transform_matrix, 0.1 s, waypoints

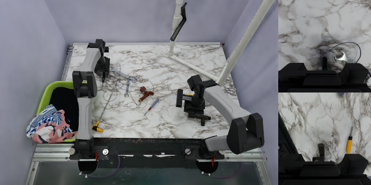R 209 -288 77, 2 1 -100, 98 -18 2, 46. L 487 273 14, 16 1 -99, 2 -100 0, 45. Camera -161 44 948, 49 0 -87, 0 -100 0
right matrix: 0.183 0.983 0.023 0.209 0.983 -0.183 0.009 -0.288 0.013 0.021 -1.000 0.077; gripper: 0.046
left matrix: 0.987 0.021 0.160 0.487 0.020 -1.000 0.007 0.273 0.160 -0.004 -0.987 0.014; gripper: 0.045

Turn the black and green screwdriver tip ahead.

right matrix: 0.185 0.983 -0.008 0.198 0.983 -0.185 -0.001 -0.290 -0.003 -0.008 -1.000 0.096
left matrix: 0.985 0.019 0.172 0.492 0.019 -1.000 0.004 0.272 0.172 -0.001 -0.985 0.013; gripper: 0.046
